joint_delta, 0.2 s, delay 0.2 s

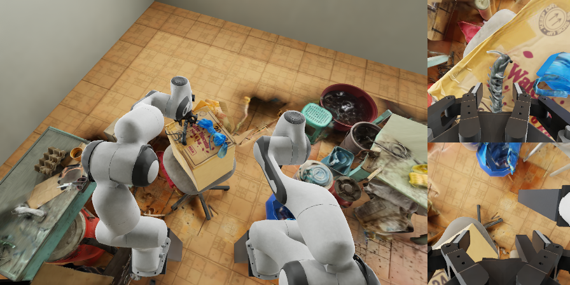R joints 0 -40 1 -154 0 111 45, 321 -276 428, -4 -1 -100, -100 -3 4, 85. L joints -2 13 -12 -117 4 129 -57, 568 141 326, 0 0 -100, -8 -100 0, 44. Camera -116 -4 1388, 48 -1 -88, 3 -100 2

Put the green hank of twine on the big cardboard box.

L500505500503500505501501
